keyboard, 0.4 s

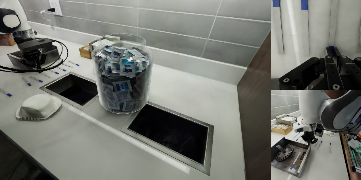R -529 382 655, 0 100 1, -55 0 -84, 9. Camera 395, 2 61 79, 100 -3 0

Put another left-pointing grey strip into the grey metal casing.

> a5 r75 w4 x9
